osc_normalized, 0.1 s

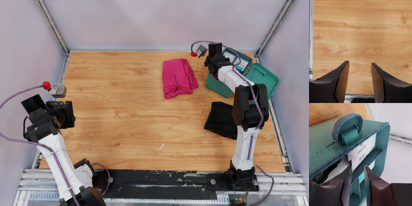R 560 -312 134, 76 -30 -58, 46 -39 80, 20. L 203 380 207, 71 3 -70, 3 -100 -1, 37. Camera -170 18 979, 50 2 -87, 2 -100 -1

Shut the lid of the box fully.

[-0.013, 0.003, 0.061, -0.001, 0.004, -0.001, 0.53, 0.000, 0.000, 0.000, 0.000, 0.000, 0.000, 0.14]
